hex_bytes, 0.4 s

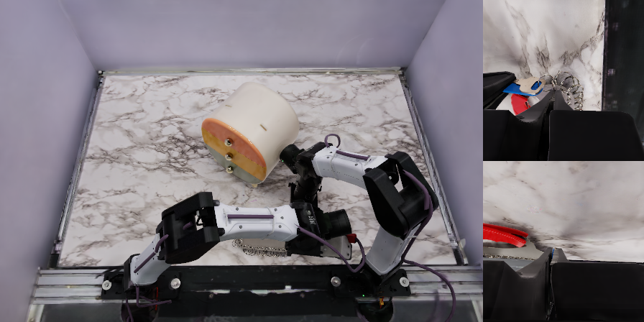R 156 938 323, -11 96 -26, 98 8 -16, 3. L 143 927 263, 20 98 9, -14 12 -98, 2. Camera 965, 0 87 49, 100 0 0

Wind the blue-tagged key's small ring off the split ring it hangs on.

80B7F7801800800800FFF80E8008097F28037FCFFF
